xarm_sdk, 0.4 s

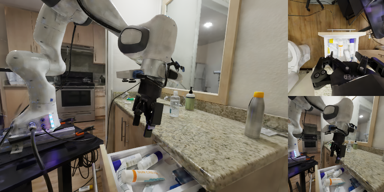R 589 81 66, -10 -18 -98, -87 49 0, 88. Camera 812 -218 229, -58 81 -14, 81 59 4
arm.set_servo_cartesian([589.2, 81.2, 65.7, 179.9, -11.9, -119.6])
arm.set_gripper_position(850)

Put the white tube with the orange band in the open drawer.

arm.set_servo_cartesian([578.5, 75.3, 62.7, 179.7, -12.6, -118.5])
